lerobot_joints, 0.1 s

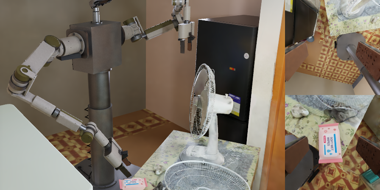R joints -40 28 -91 80 22 -11, 476 -343 129, 41 40 -82, 62 -79 -7, 84. L joints -30 38 -106 -114 108 -56, 411 375 598, 2 2 -100, -2 -100 -2, 84. Camera 1333 -1477 1042, -53 78 -34, 83 56 0
{"right_j1.pos": -40.1, "right_j2.pos": 28.1, "right_j3.pos": -90.9, "right_j4.pos": 80.0, "right_j5.pos": 21.7, "right_j6.pos": -10.6, "right_grip.pos": 100, "left_j1.pos": -30.4, "left_j2.pos": 37.5, "left_j3.pos": -106.0, "left_j4.pos": -113.6, "left_j5.pos": 107.5, "left_j6.pos": -55.8, "left_grip.pos": 100}

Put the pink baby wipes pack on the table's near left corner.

{"right_j1.pos": -45.3, "right_j2.pos": 28.4, "right_j3.pos": -89.5, "right_j4.pos": 79.2, "right_j5.pos": 15.2, "right_j6.pos": -16.1, "right_grip.pos": 100, "left_j1.pos": -30.4, "left_j2.pos": 37.5, "left_j3.pos": -106.0, "left_j4.pos": -113.6, "left_j5.pos": 107.5, "left_j6.pos": -55.8, "left_grip.pos": 100}
